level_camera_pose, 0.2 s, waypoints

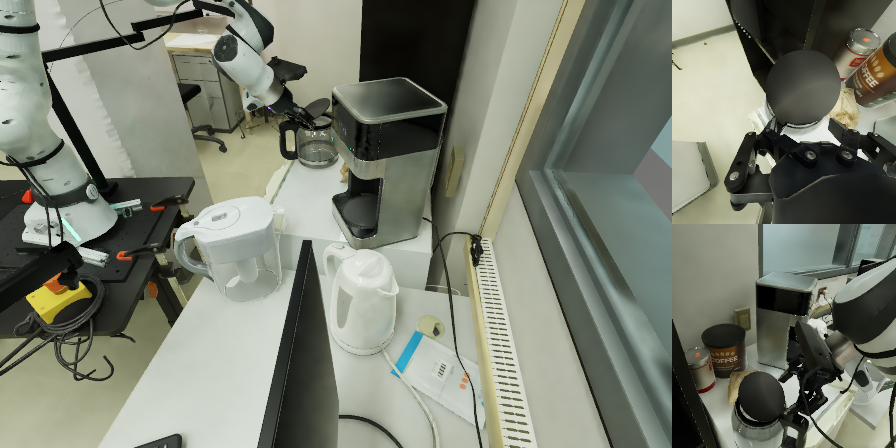R -101 484 1032, 47 76 44, 72 -5 -69, 88. Camera 645, 0 66 75, 100 0 0
R475621508547576544572495431088

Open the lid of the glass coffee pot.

R475622508547576544572495431088
